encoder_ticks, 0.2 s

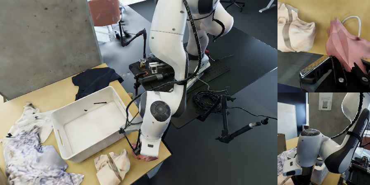R joints 11 44 19 -108 -42 156 -38, 560 337 130, 18 3 -98, -97 -16 -18, 9. Camera 669 495 868, -28 -53 -80, -88 47 0
2177,2548,2265,814,1571,3824,1613,9

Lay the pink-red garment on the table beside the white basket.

2199,2561,2235,814,1547,3851,1650,0
